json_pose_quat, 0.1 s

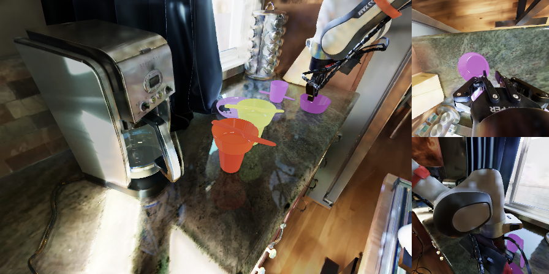R 432 -303 86, 0 -23 -97, 1 97 -23, 32. Camera 242 518 426, 55 -58 -60, -73 -68 0
{"arm": {"position": [0.432, -0.303, 0.086], "rotation": [0.000, -0.006, -0.993, 0.118], "gripper": 0.032}}

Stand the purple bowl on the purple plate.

{"arm": {"position": [0.434, -0.308, 0.072], "rotation": [0.001, -0.005, -0.993, 0.117]}}
